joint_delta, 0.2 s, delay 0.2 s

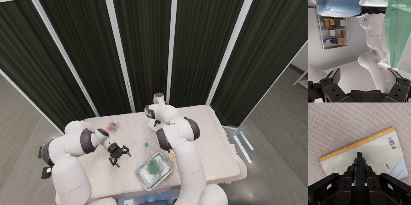R joints 16 43 -8 -90 7 133 16, 692 -148 69, 0 -1 -100, -83 -55 0, 18. L joints 13 37 -4 -120 -35 65 -60, 297 141 178, -75 -65 10, 66 -75 0, 85. Camera -50 -62 1107, 68 -4 -73, -10 -99 -4

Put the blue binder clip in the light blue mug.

R496505504504504502498539 L531485527484524485523501
